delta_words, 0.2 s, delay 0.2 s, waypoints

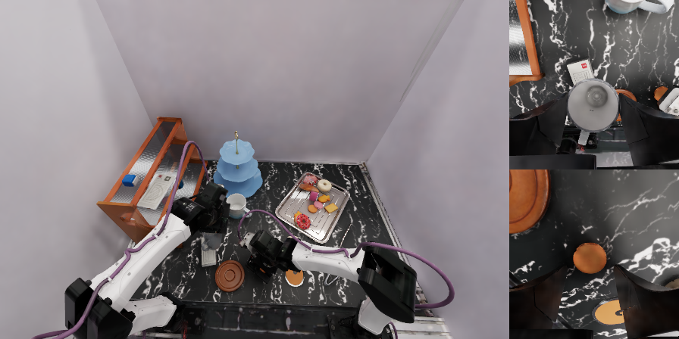R 54 826 250, -35 92 21, 53 1 85, 62. L -139 674 340, -1 87 49, 100 5 -6, 68. Camera 847, 1 74 68, 100 -2 0

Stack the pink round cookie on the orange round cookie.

R right 50 up 70 away 40 tipnear 2 cw 4 L right 50 up 40 near 70 tipaway 8 cw 44 tipright 8 close 41
